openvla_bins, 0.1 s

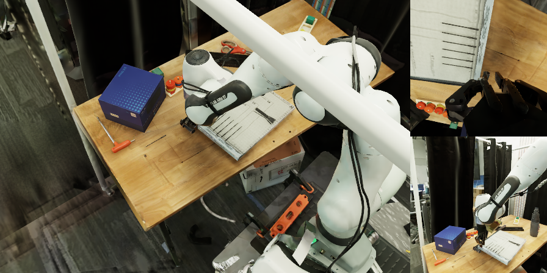R -26 -44 1371, 0 53 85, -59 69 -43, 20. Camera 1234, -1 -54 -84

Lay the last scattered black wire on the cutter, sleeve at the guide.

117 127 129 129 144 153 63
